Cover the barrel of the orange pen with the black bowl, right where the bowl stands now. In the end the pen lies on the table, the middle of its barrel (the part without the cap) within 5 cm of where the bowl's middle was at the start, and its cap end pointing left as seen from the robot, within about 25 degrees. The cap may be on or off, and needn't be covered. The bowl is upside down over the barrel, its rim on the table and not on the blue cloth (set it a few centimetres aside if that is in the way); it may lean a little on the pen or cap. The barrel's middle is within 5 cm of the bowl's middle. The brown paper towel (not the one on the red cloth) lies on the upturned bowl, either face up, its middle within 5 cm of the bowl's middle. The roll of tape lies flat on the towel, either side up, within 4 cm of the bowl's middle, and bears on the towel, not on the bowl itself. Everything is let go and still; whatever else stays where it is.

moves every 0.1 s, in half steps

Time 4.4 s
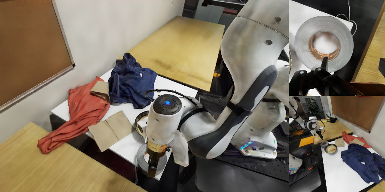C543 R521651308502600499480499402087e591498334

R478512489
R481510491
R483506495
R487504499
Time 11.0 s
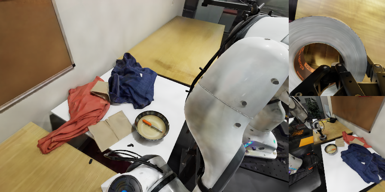C543 R495670265499600500481500402037e570526312

R473512461
R481510473
R487510481
R492506485
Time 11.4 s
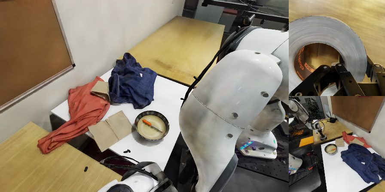C543 R493674262499600500480500402037e568531311

R493504486
R492504485
R492504485
R492504485
R492504485
R492504485
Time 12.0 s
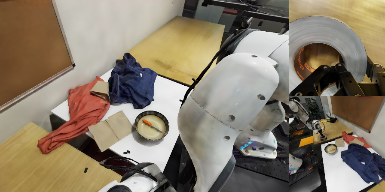C543 R493675262500600500480500402037e567532310

R492504485
R492504485
R492504488
R494504489
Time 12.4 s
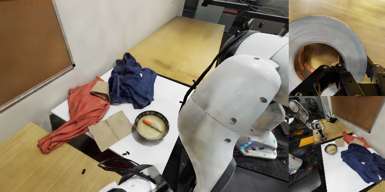C543 R493675262500600501479501402037e567532309

R495504490
R497504492
R497504492
R498504493
R498504493
R498504493
R498504493
R498504493
R498504493
R498504493
R498504493
R498504493
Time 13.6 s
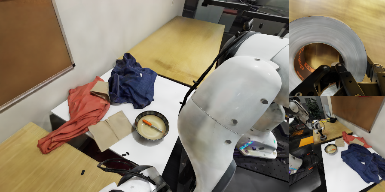C543 R493675262500600501479501402037e567533309

R498504493497500500524
R498504493497500500524
R498504493497500500524
R500502497499500502517
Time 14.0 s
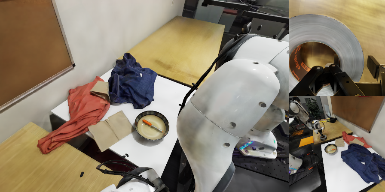C543 R492676260500600500479500402058e567534308

R503498505500500500507
R505494510
R505492510
R505492510
R505492510
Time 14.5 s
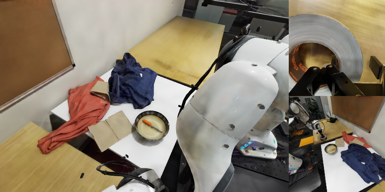C543 R492676260500600500479500402061e567534308

R505492510
R506492508
R508492507
R509444505
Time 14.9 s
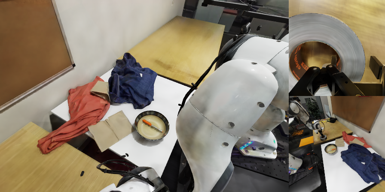C543 R492675261500600500478500402061e567533309

R507398504
R521380540496502502500
R538382575493504499500
R554420600490504499500
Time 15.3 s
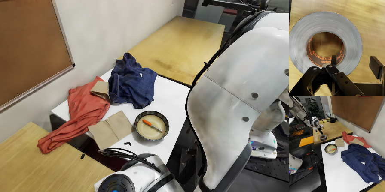C543 R492660265498600499476498403061e572522314

R557456608489504501500
R557482602487502502500
R549494572490500502500
R543494564490500502506
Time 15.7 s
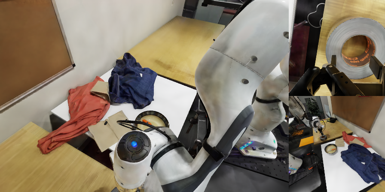C543 R499657281497600494472494404062e576512323

R538492563489500504506
R537488570488502505505
R530488560490500505500
R528488565490500505500
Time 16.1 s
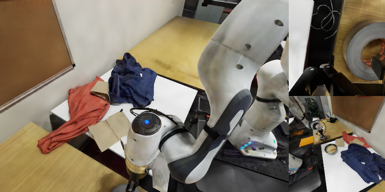C543 R504657292496599490470489405067e579508330

R527486566490502505500
R529486573488502505500
R524488561490500505500
R524488564489500506500
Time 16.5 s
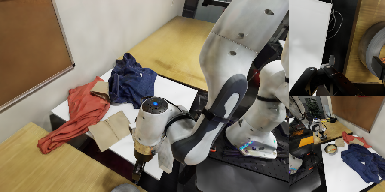C543 R509657304494599486467485407067e581505337

R524488566491502508500
R526486573489502506500
R520488560492500506500
R518486564492500506506
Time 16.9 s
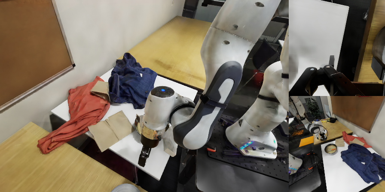C543 R514656315492598482465480409068e584503346

R517486565491502508506
R521486574489502509505
R514486563491502508500
R514486566492502506500
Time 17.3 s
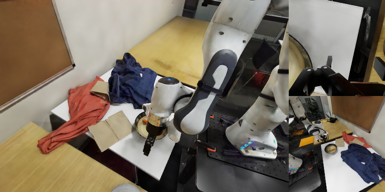C543 R519656326490597477462475411074e588501355

R513486567491502508500
R513484573492502509500
R507486562492502509500
R509486566492502509500
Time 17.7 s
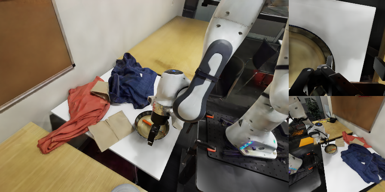C543 R523655337488596474460471413074e593500365

R509486569492502509500
R509486577491502511500
R503488564492502509500
R503488564491502508506
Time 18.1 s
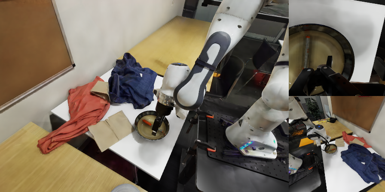C543 R528654349485595472459468415075e600500373

R503490564488502508506
R505488571486502509505
R497490558488502508500
R499490562486502509500
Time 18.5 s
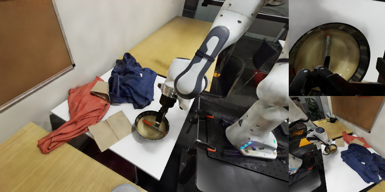C543 R533654360483593469457464417081e607500379

R497490564485502508500
R499488574485504508500
R493488563486502509500
R490486569486502509500
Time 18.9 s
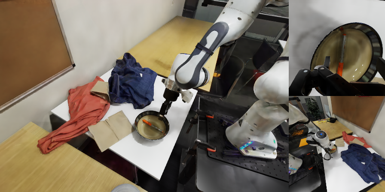C543 R539654370481592465455461420081e614500384

R488484572487502512500
R488482580487504512500
R485484572487502512500
R482484566488502511507
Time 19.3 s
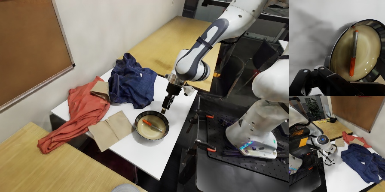C543 R543653380478590462453456423082e620501387

R480484559488500511507
R478486555491500511505
R478488553491500511500
R479490548494500510500
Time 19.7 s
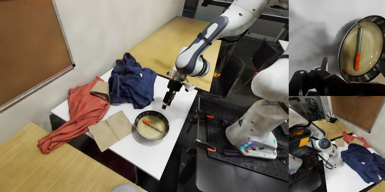C543 R544652386476588459452453426087e624502389

R479492543494498510500
R477492538495498509500
R477492538495498509500
R477492538495498509500
